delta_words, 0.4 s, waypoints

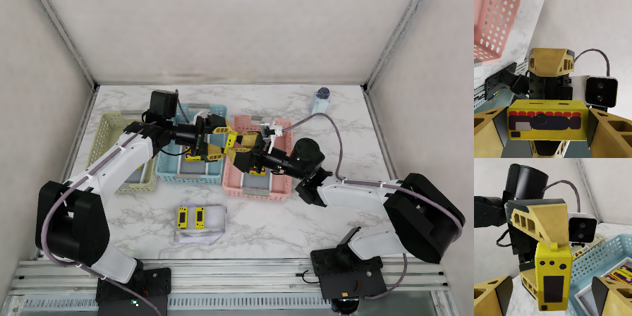R 1 609 400, -93 -7 35, 29 44 85, 70. L -16 607 409, 97 25 0, 23 -88 40, 60. Camera 856, 1 86 51, 100 -1 0

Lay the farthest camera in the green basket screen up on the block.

R left 1 down 1 near 1 tipaway 0 close 42 L tipaway 0 close 11
